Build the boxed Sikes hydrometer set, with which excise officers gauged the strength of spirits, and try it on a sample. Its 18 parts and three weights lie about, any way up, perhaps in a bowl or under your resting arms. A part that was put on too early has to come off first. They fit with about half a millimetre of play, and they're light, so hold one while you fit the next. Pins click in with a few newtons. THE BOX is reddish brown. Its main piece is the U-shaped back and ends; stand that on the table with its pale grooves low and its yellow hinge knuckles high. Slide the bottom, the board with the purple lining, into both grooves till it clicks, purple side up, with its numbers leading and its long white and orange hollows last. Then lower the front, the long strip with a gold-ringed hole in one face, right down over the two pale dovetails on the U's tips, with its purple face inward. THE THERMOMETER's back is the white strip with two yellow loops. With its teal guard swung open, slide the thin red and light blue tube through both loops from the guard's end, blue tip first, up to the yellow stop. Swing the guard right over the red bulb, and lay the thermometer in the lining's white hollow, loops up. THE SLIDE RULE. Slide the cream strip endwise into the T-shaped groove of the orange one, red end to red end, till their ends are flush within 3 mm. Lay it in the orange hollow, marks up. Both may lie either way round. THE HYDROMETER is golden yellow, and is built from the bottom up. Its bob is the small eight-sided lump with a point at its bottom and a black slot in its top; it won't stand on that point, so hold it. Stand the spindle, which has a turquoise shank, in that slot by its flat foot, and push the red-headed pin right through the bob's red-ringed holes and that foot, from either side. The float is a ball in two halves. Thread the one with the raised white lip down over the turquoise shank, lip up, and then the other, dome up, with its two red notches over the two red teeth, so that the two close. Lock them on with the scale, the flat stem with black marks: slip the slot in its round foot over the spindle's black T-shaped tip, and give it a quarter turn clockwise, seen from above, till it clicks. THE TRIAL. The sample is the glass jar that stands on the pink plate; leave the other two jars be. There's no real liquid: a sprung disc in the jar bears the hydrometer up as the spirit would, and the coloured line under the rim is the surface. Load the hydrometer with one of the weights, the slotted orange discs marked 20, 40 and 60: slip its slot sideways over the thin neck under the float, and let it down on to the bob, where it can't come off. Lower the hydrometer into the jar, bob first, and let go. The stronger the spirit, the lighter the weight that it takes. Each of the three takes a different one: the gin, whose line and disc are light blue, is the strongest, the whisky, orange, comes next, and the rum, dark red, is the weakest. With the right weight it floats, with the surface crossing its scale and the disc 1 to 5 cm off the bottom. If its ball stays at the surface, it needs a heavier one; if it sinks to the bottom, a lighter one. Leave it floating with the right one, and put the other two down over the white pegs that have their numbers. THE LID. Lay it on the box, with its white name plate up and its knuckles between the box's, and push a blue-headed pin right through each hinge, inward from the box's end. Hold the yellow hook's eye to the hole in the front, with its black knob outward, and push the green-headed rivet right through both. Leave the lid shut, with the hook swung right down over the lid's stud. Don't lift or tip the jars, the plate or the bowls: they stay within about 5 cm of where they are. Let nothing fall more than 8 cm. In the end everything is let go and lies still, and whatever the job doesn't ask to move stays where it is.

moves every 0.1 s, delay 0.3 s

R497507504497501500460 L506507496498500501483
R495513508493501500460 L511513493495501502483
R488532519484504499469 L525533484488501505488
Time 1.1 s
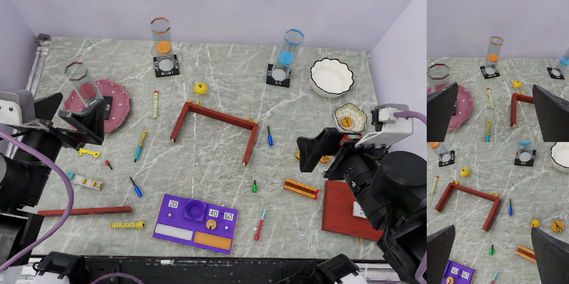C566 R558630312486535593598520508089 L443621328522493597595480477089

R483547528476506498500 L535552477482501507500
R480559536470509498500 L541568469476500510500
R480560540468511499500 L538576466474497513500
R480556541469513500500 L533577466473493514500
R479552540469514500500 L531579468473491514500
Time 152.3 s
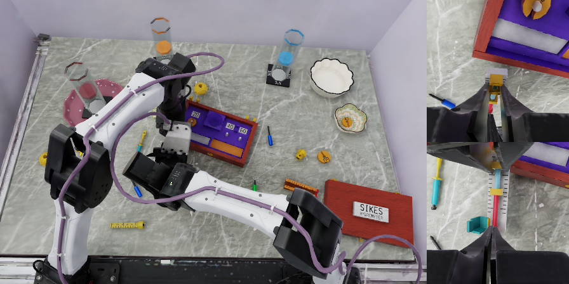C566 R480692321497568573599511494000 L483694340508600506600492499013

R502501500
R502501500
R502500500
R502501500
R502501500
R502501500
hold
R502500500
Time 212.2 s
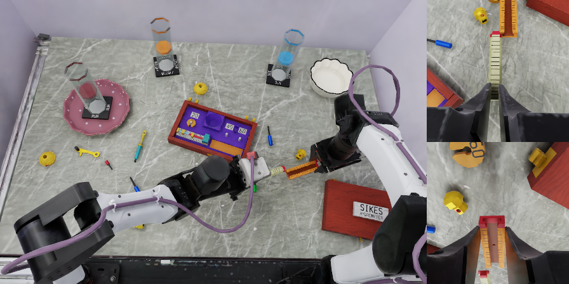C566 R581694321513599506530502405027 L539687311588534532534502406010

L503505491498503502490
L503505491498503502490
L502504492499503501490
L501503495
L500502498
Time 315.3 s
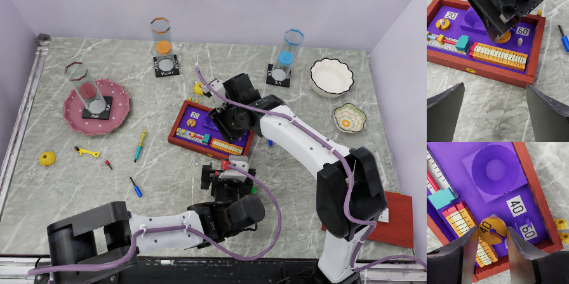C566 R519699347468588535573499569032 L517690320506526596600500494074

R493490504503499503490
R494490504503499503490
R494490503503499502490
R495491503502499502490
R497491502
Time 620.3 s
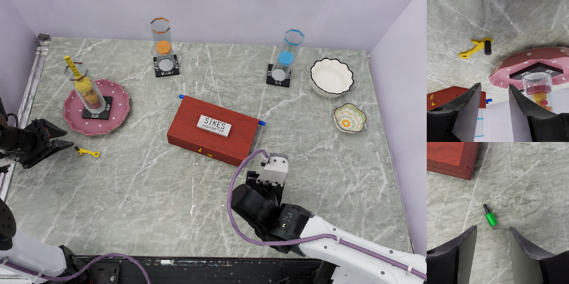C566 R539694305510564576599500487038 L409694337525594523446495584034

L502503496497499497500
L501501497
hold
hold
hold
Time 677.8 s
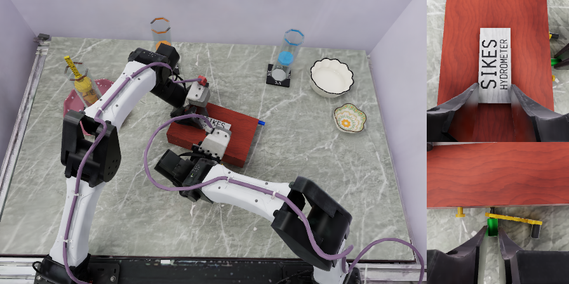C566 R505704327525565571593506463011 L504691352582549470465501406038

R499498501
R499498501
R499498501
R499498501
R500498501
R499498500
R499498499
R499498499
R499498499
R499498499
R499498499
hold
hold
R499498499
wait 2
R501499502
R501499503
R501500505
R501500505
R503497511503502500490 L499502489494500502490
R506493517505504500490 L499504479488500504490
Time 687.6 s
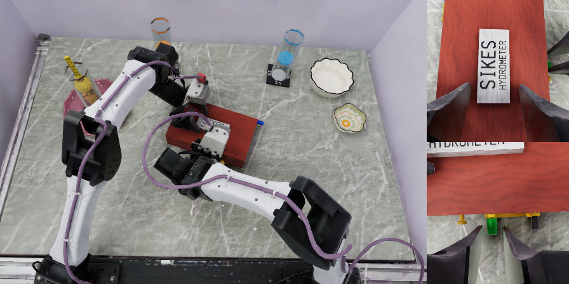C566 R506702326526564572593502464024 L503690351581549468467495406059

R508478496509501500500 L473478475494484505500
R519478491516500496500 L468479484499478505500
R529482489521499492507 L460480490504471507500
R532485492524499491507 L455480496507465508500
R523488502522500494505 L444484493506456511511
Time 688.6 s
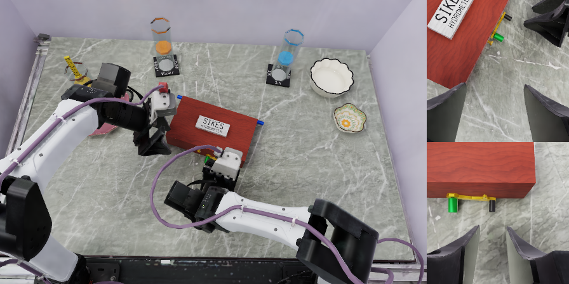C566 R517697317530548582594498466031 L476676329579560509524483404070

R501491506506500499500 L416496482497436515500
R502491505506500499500 L417499479496438514500
R502492504505501499500 L431503481495449512500
R501495503503501499500 L443505482495459510500
R501498502 L459505488496471508500
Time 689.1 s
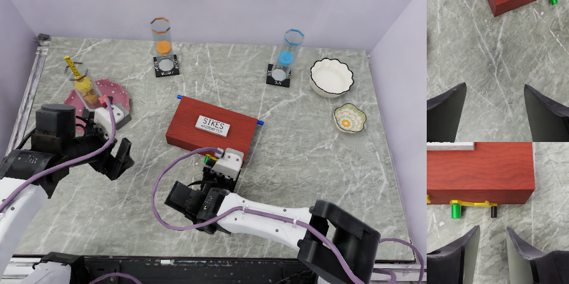C566 R516695318530545584594501466031 L448672320545570555582492444070

L469504492497478507500
L478502496498485506500
L483501499500489505500
L486499500501492505500
L488498502502493504500
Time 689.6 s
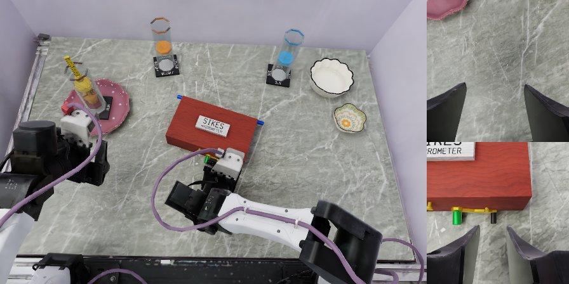C566 R517694319531541586594501466031 L436673315521576561596495473070

L488498502502494504500
L489498502502494504500
L490498502502495504500
L493498502502497503500
L496499502
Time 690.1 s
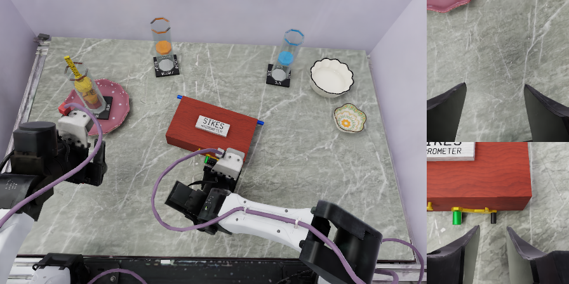C566 R517694319531541586594501466031 L434674315517577562597497477070

L498499502
L500499502
L501498502
L501498502
R500502499 L501498502
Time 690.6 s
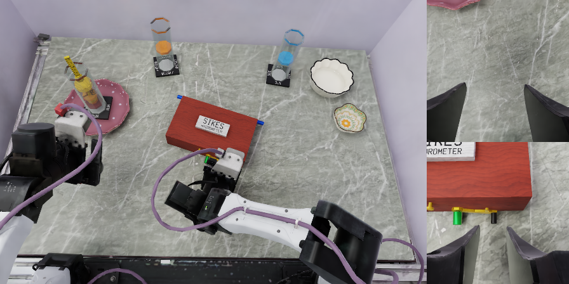C566 R517693319531541586594501466031 L432674315513577563598500480070

R500502499 L501498502
R500502499 L501499502
R500502500
R500502499
R499502499
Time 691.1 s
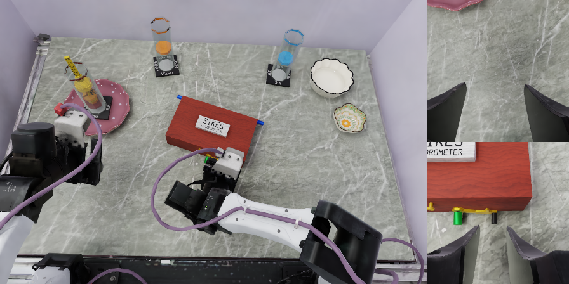C566 R517693319531541586594501466031 L432673315513576563598500480070

R499502499
hold
hold
hold
hold
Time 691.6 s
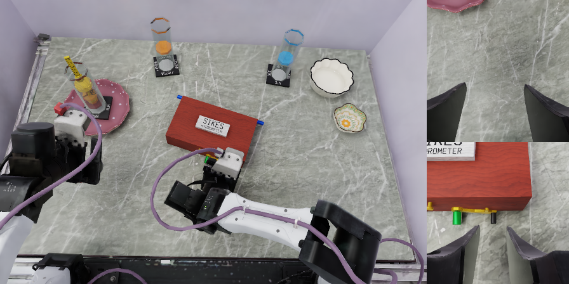C566 R517694319531541585594500466031 L432673315513576564598500480070

R501506504500500500494
R503512508500500500494
R503519512499500499495
R504523513
R506523511
R506521507
R504517505
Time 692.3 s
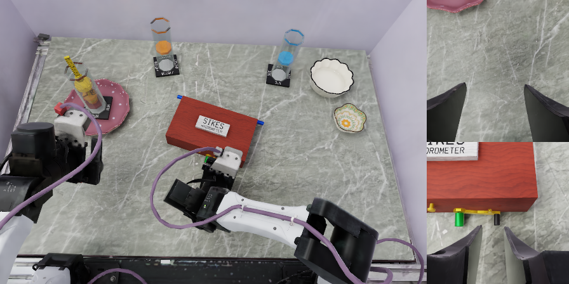C566 R516697321531542585594501465025 L433673315513576564598500480070

R503514504
R504513504
R505514504
R506514503
R506514502
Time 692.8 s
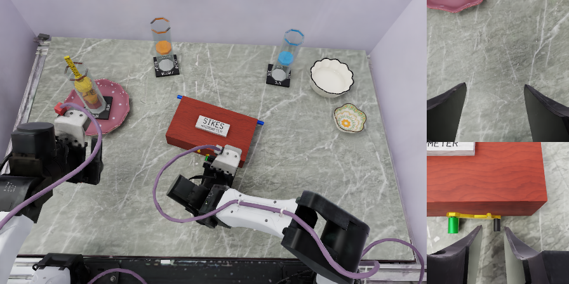C566 R517702323531542585594500466025 L433673315513576563598500480070

R506513502
R506510501
R506508501
R506507500
R506506499
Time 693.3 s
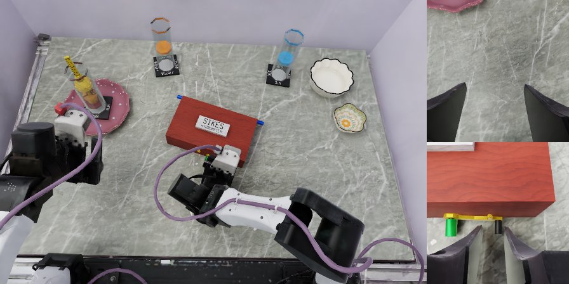C566 R517704325531542585594500466025 L433673315513576563598500480070

R506507499
R507507499
R506506499
R503503500
hold
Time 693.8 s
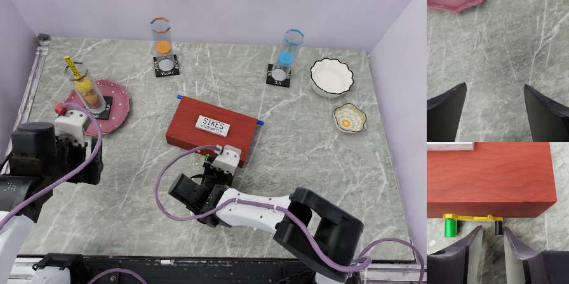C566 R517705324531542585594500466025 L433673315513576563598500480070

hold
hold
R500500500500500500495
R500500500499500500495
R500500500499500500495
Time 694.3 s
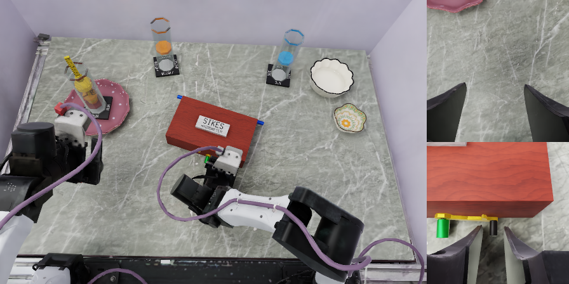C566 R518706324531542585594499466025 L433673315513576563598500480070

R500500500500500500495
R500499500500500499495
R501499500500500499495
R501499500500500499495
R500499500500500499495
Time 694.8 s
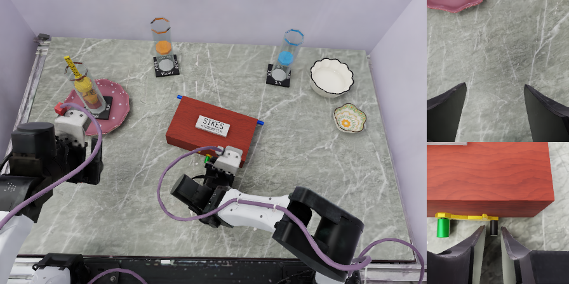C566 R518706324531543585594499466016 L433673315513576563598500480070

R500499500500500499495
R500499500500500500495
R500499500500500500495
R500499500500500500495
R500499500500500500495
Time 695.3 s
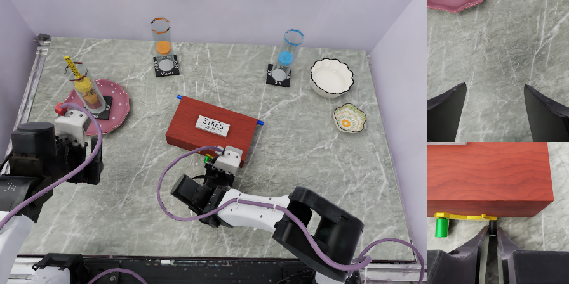C566 R518706324531542585594499466008 L433673315513576563598500480070

R500499500500500500495
R500499500500500500509
hold
hold
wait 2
R500496500
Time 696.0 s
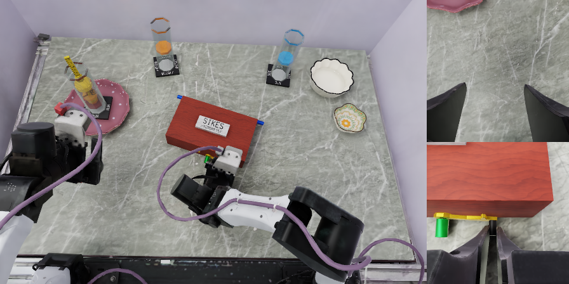C566 R518706324531542585594499466008 L433673315513576563598500480070

R500492500
R500487500
R500481500
R498476501
R497473502
R494472502
R490472502502499502500
R488471503502500503500
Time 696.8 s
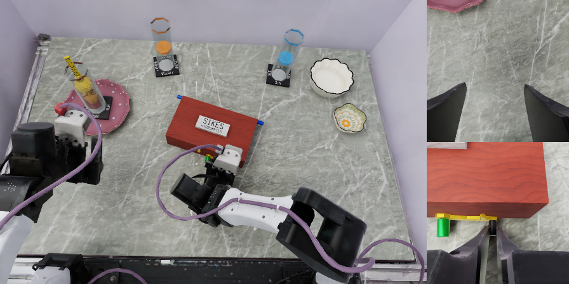C566 R519704324532543584594496467009 L433673315513576563598500480070

R486469504503500504500
R484468506504500505500
R481469507505500506500
R480470508506500508500
R479472508506501508500
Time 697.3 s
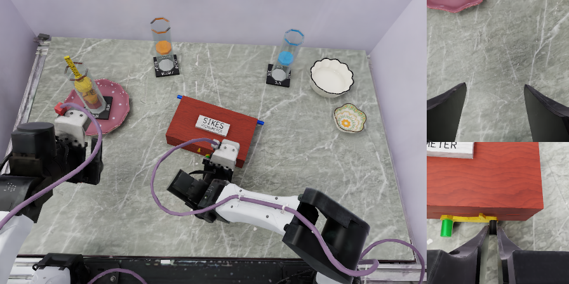C566 R518699324534545583594490467009 L433673315513576563598500480070

R480476507506501509500
R482479507507501509500
R484484505507501510500
R486487504507501509500
R486487504507501509500
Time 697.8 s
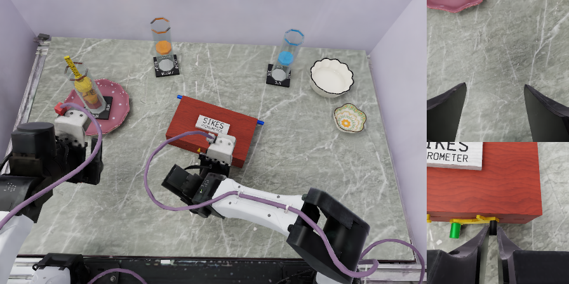C566 R516695325534545583594489467009 L433673315513576563598500480070

R486487504506501509500
R486488504506500509500
R488490504505500508500
R490493503503500507500
R492495502502500506500
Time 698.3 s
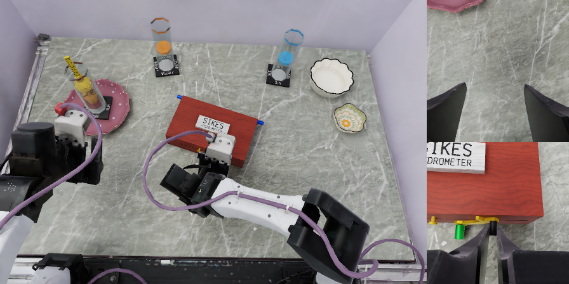C566 R515693326534543584594491467009 L433673315513576563598500480070

R493497502501500505500
R494498502501500504500
R495499502501500503500
R496500501
R497501501
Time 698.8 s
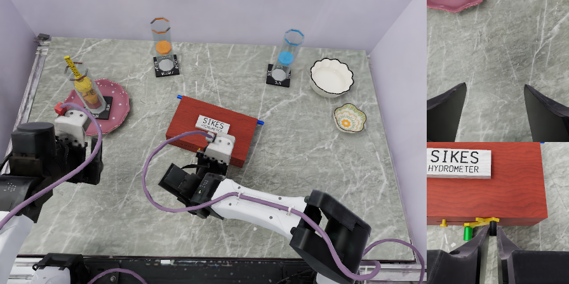C566 R514692326532542585594495466009 L433673315513576563598500480070

R498502501
R499502500
R499503500
R500503500
R500504500
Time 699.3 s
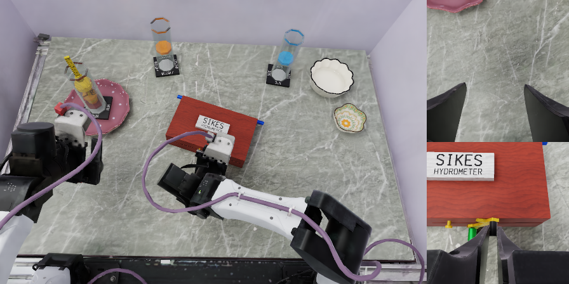C566 R513691327532541585594498466009 L433673315513576563598500480070

R501504499
R501505500497500498521
R501505501497500497521
R497505501496499495516
R498507499496499491500
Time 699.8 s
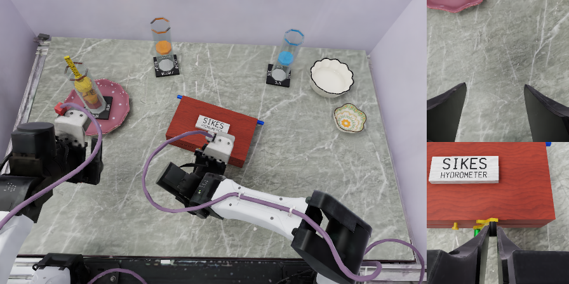C566 R511690327530541586594503466013 L433673315513576563598500480070

R498510498495499489500
R499514497494499487500
R502517497493499485500
R505517497493500484500
R507518497493500483500
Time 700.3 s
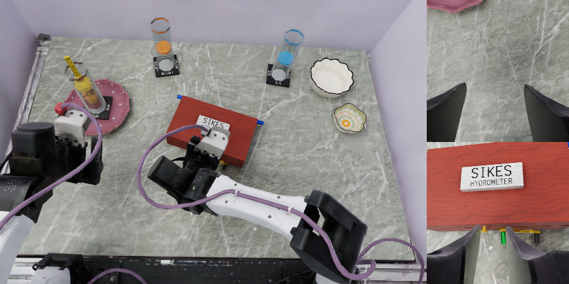C566 R502686331526540588593513467029 L433673315513576563598500480070

R508519496493500483500
R510520496493499483500
R511520496493499483500
R509521496493499483500
R506521497493499483500
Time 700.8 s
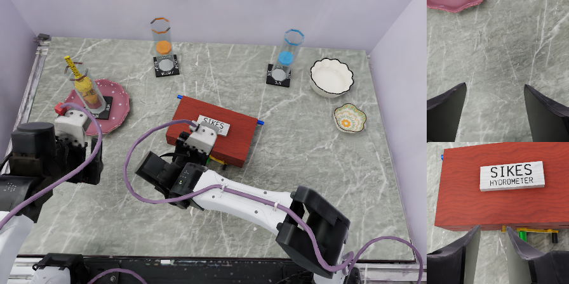C566 R496685333526541588593514466029 L433673315513576563598500480070

R505523498493499483500
R506525497493499483500
R509525497493500483500
R510523496493500484500
R514521494494500484500
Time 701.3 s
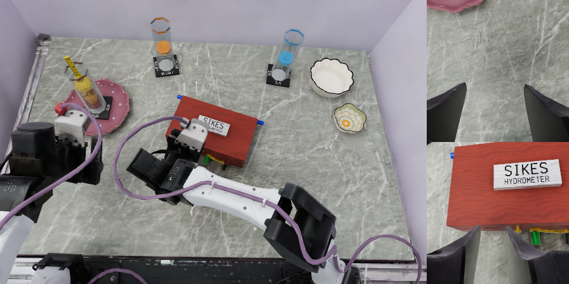C566 R491686335525541588593513467029 L433673315513576563598500480070

R518520493494499484500
R520519492494499483500
R520519492494499483500
R525519492494500483500
R530519492494500483500
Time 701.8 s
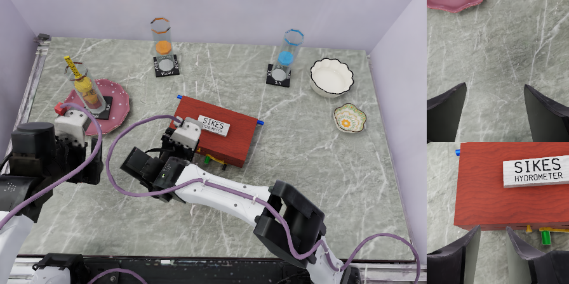C566 R489688336526541587593514466029 L433673315513576563598500480070

R529519484494500484500
R528519476494499485500
R522514469495499487500
R518510465496499488500
R517505468497500489500
R520503475498501489500
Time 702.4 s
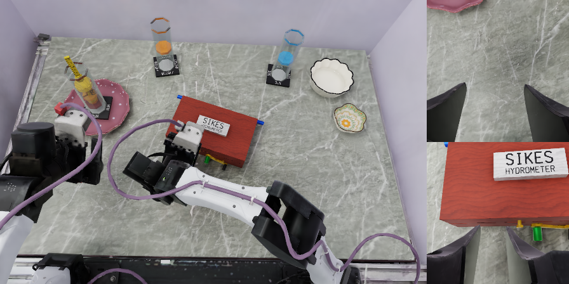C566 R491692332527543586594508467029 L433673315513576563598500480070

R522502481498502489500
R522501486499502489500
R521500487499502489500
R519500487499501489500
R518499488499501488500
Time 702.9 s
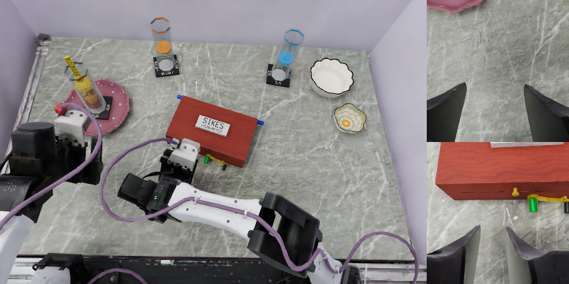C566 R489694323526544586594508467029 L433673315513576563598500480070

R517499489499501488500
R517499490500501488500
R519502493500501488500
R520504495499500487500
R520504498499500487500
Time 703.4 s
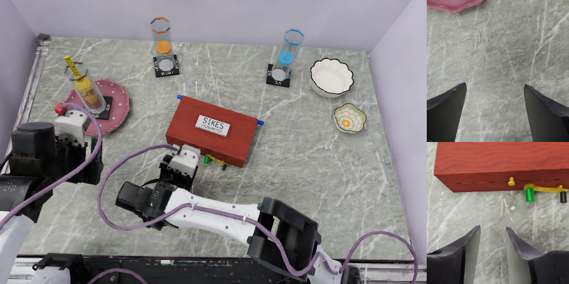C566 R488693319526545586594510467029 L433673315513576563598500480070

R521504498499500486500
R521504498499500486500
R521504498499500486500
R519504499500500487500
R517504499500500489500
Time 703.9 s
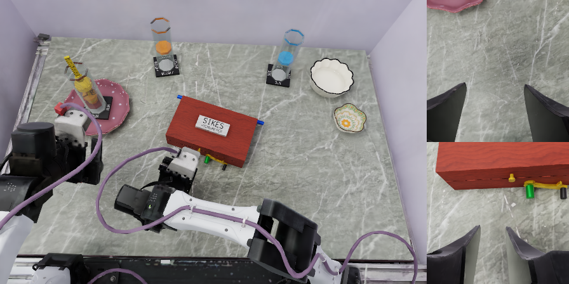C566 R489693318526545585594510467029 L433673315513576563598500480070

R513504500500500491500
R510504500500500493500
R507503500500500495500
R504502500
hold
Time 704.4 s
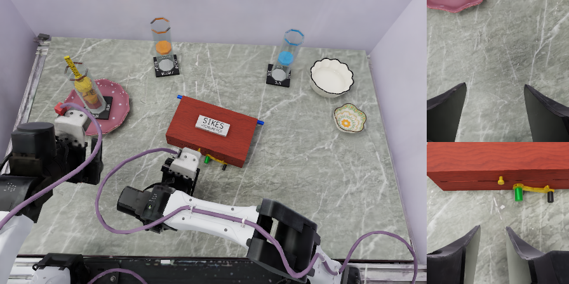C566 R492693318530543585594501466029 L433673315513576563598500480070

hold
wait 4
R508501502
R518501503500502501500
R530501503500502502500
R531491505501503506500
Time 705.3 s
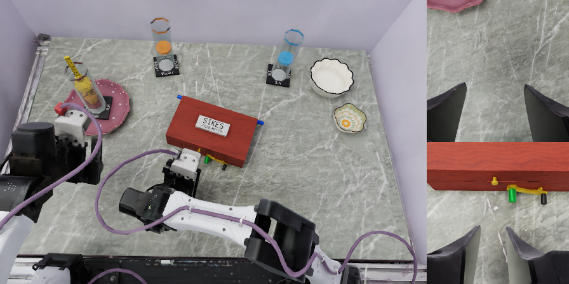C566 R494694317531542585594497467029 L433673315513576563598500480070

R527483507503502510500
R517482507503502511500
R507486506503501510500
R503490505503501509500
R504492504502500508500
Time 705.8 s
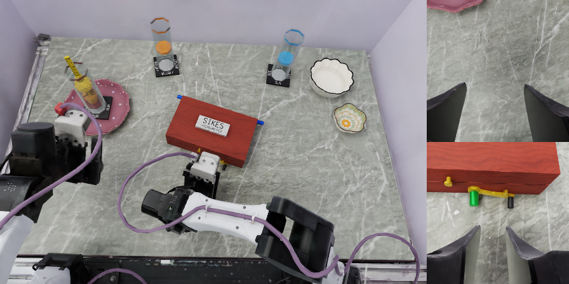C566 R509697316536542583593491464029 L433673315513576563598500480070

R506491504502501507500
R504488505502501508500
R502487505502501508500
R501489504502500507500
R502490503502500507500
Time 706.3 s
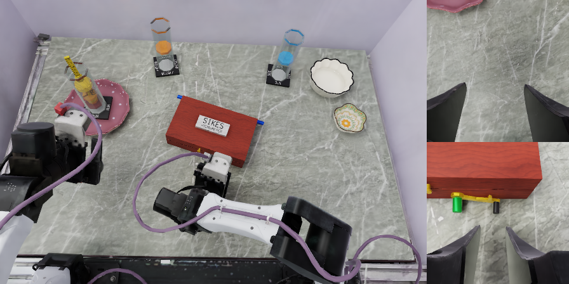C566 R514698317536542583593493463029 L433673315513576563598500480070

R501490504502500507500
R500490504502501507500
R497489504502501507500
R495489504502501507500
R494489503502500507500
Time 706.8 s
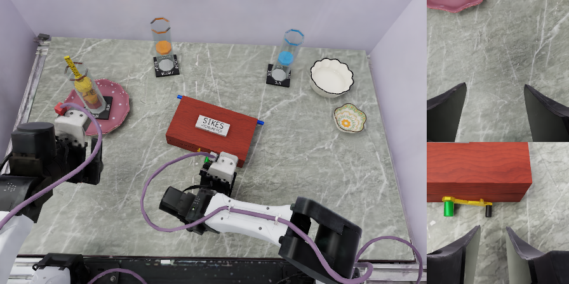C566 R517698317536542583593493463029 L433673315513576563598500480070

R494489503502500507500
R494489503502500507500
R495491502501500506500
R497495501501500504500
hold
R500503500
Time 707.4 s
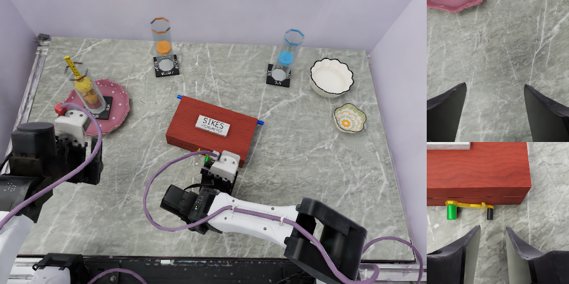C566 R516695317534542584593498463029 L433673315513576563598500480070

R500503499
R500502499
R500502499
R500502499
hold
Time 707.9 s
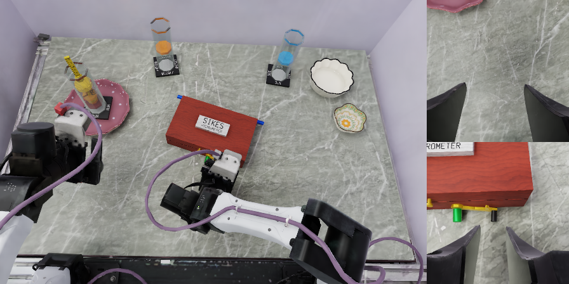C566 R516695318534542585593500463029 L433673315513576563598500480070

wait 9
R501507503499500500495
R503512508499501500495
R504518512
R503520515
R500519513
R497516510
R496513509
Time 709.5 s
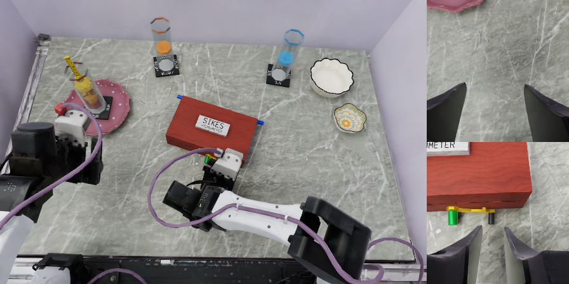C566 R518698320535542583592499462025 L433673315513576563598500480070

R496511507
R498511507
R498511506
R499511505
R498511505
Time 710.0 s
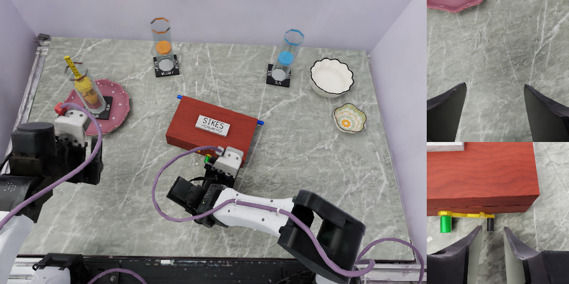C566 R518703322535543584593499462025 L433673315513576563598500480070

R498510505
R498508504
R499506503
R499504503
R499504502
